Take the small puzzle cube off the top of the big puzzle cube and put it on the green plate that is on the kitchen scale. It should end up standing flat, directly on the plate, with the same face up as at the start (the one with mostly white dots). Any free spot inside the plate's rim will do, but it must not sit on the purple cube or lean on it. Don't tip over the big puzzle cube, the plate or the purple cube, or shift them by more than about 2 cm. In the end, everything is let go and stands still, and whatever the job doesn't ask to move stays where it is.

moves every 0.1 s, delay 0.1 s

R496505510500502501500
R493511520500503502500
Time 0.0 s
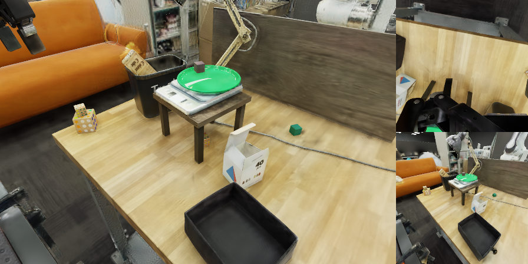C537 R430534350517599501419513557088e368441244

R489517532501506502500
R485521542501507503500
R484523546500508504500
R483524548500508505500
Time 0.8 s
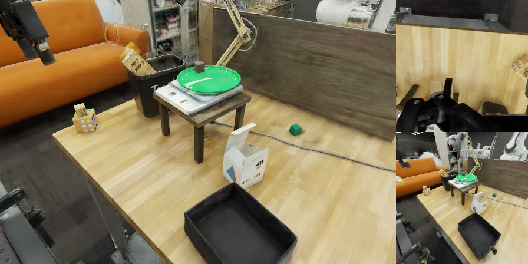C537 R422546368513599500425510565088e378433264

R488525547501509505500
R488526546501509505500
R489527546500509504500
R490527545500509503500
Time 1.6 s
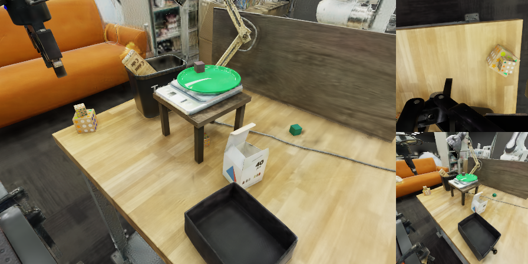C537 R413562392505600499436504577088e395433293

R493531538501508503500
R494529533501507503500
R494525528501506502500
R495518522501504502500
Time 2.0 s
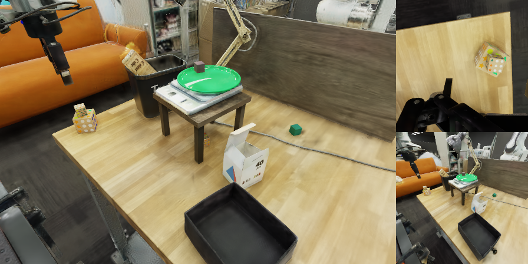C537 R411570399502600499440502580088e402436303

R496514517501503501500
R498512513501503500500
R500510510
R500510509501503499500
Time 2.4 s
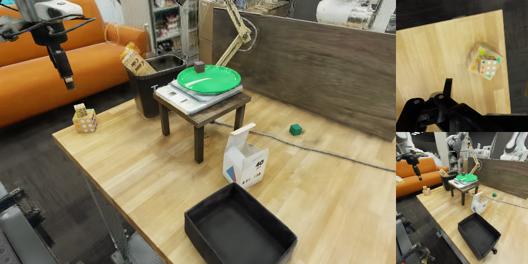C537 R410575403500600500443500582088e406439309

R501509508
R501509508500502500500
R501509508500502500500
R502507508
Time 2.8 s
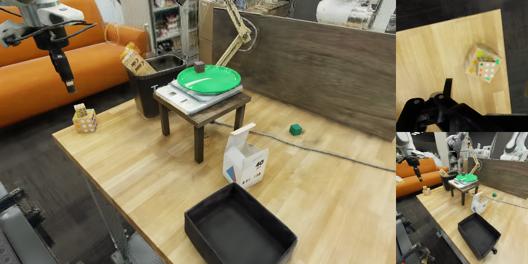C537 R409578404499600499444500583088e408440311

R502505507
R502502506
R502500505
R503499504
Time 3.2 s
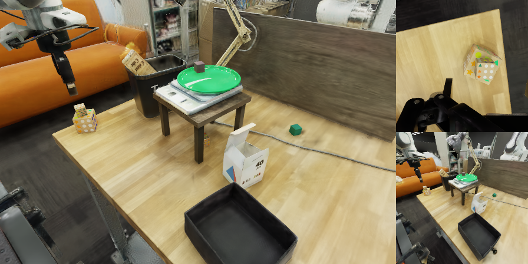C537 R409580405498600499445500583088e409441313

R503499504
R502499503
R501500502
hold
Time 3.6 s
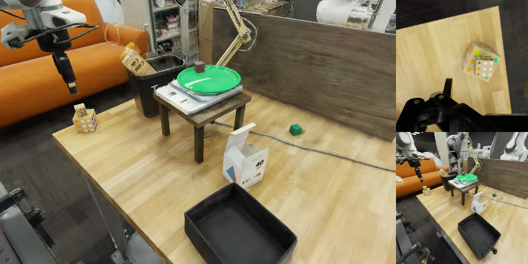C537 R409579406499600499445500584088e409441313

hold
hold
hold
R500511502500501500500
R500521505500502500500
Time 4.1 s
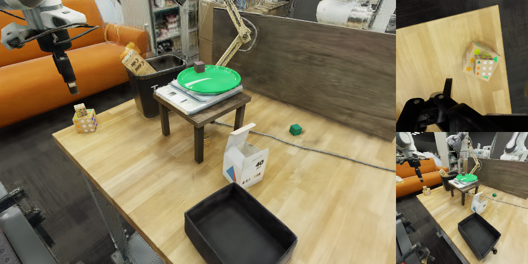C537 R410580406500600500445500584088e409442313

R500531505500503500493
R499535505500503501493
R499529504500502501494
R499524503500501501491
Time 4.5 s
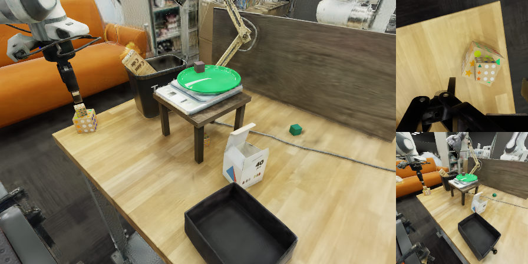C537 R410587407500600500447500585080e411445318

R500519503500501500491
R500516503500501500493
R500513502
R500511502
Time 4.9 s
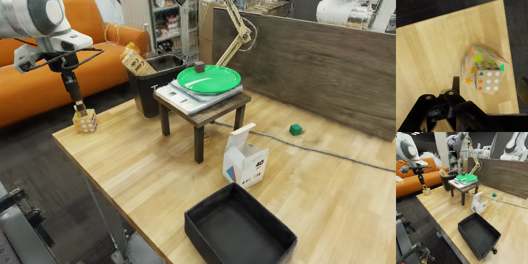C537 R410594407500600500448500585072e413449322

R500509501
R500509501
R500509501
R500508501
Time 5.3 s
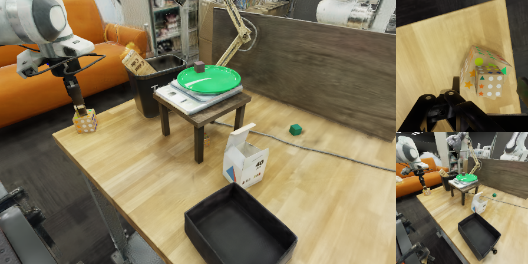C537 R410597407500600500448500586072e413450324

R500506501
R500503501
hold
hold
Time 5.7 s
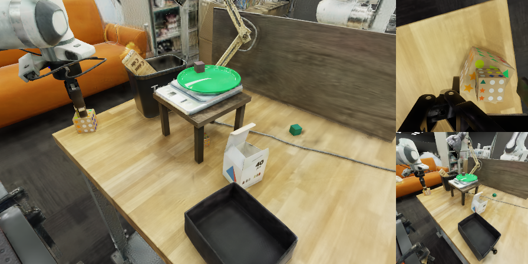C537 R409599407500600500448500586072e414451325

hold
hold
R500499499500500500460
R500499499500500500460
R500499499500500500460
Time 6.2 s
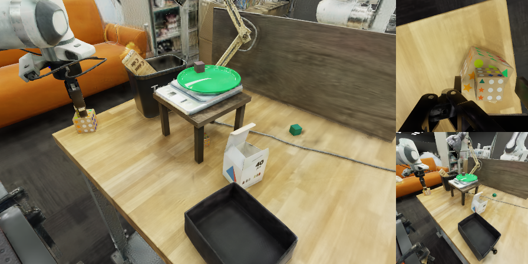C537 R409599408500600500448500586058e414451325

R500499499500500500460
R500499499500500500460
R500499499500500500463
R500499499500500500471
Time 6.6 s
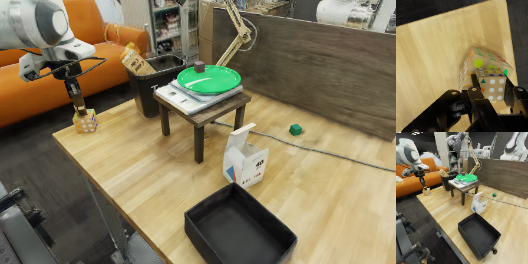C537 R409599408500600500448500586030e414451325

R500499499500500500471
R500499499500500500471
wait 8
R500490499
R500481499
R501464498
R501449495
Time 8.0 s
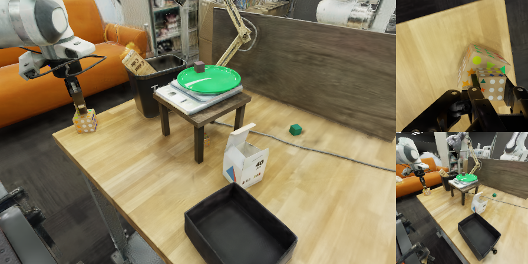C537 R410597409500600501448499586030e413450324

R504435491498498501490
R508426488498496500490
R517424483498492500490
R523426479498490501490
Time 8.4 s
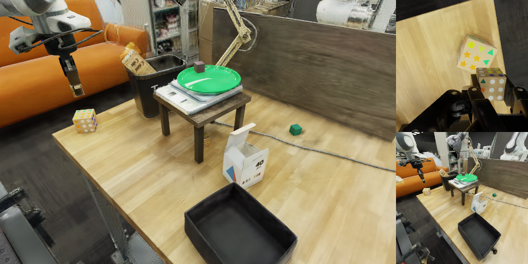C537 R412580410501600502448499585030e409443315

R534434476498488501490
R542441474498487502490
R543455476498487502490
R541467478498488502490
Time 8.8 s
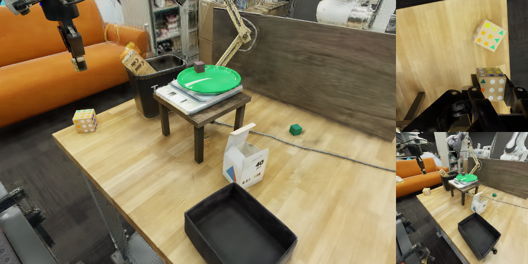C537 R423559405502600501440500580030e404436302

R538475482499489503490
R524485487499492503490
R525488489499492503490
R529489490499492503490
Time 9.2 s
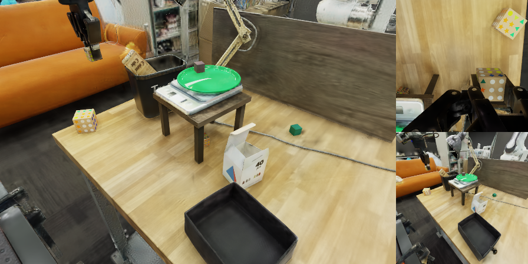C537 R437552400503600501433501574030e402434296

R535487490498491504490
R527489493499493504490
R530489495499492504490
R532491495499491504490
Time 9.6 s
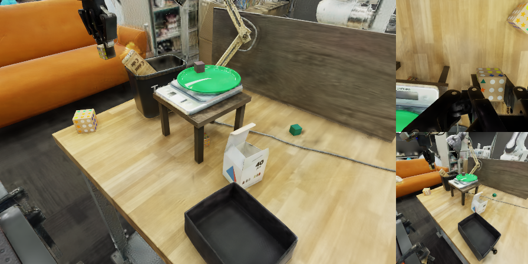C537 R446550397503600501429502570030e403434295

R538491494499490504490
R529494497499493504490
R532497499499493504490
R534500500499492504490
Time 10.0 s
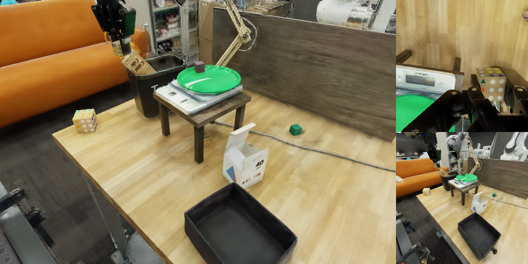C537 R456547394504600501425502566030e405434295

R541502500499490504490
R533503501499492504490
R536505502499492504490
R538506503498491504490
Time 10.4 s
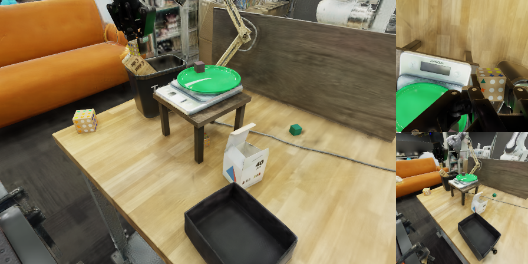C537 R467546392503600501421502562030e409435296

R544506502498490504490
R536506503498492503490
R539509504498491503490
R541511504498490502490
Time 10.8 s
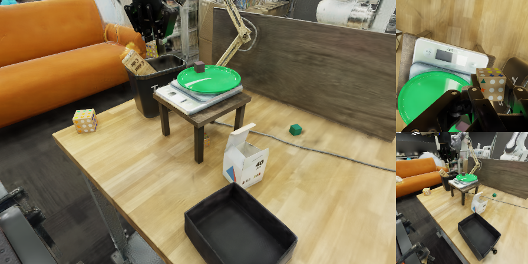C537 R477547391502600501418501557030e414437298

R547513504498489502490
R537511504498492502490
R538515506498493503490
R536516508499494503490
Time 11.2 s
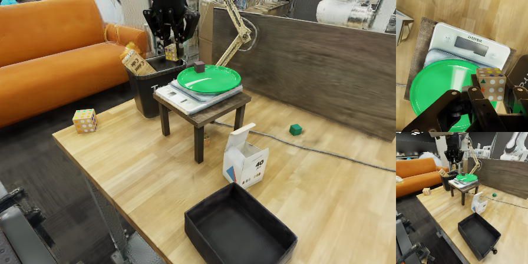C537 R488549391502600501414501551030e420439301

R536517509499494503490
R534517509499495502490
R528515508498495502490
R522514508498496502490
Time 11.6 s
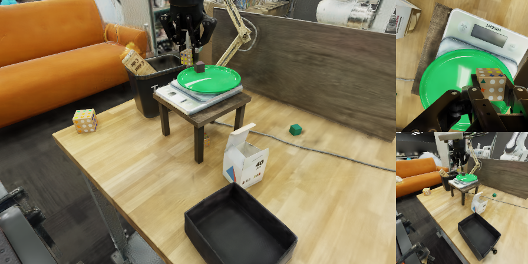C537 R497552392502600502413501549030e426443304

R517514509498496502490
R515513508498497502490
R513512507499497502490
R513512506499497502490
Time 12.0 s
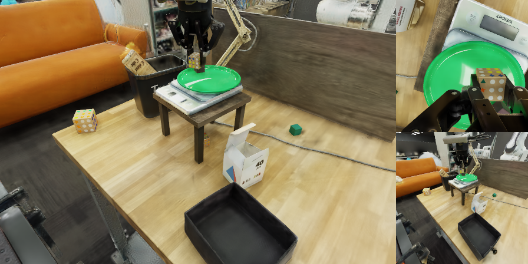C537 R501555394502600501412501548030e429446306

R512512506499497502490
R512512506499497502490
R512511506498497502490
R510510505498497502490
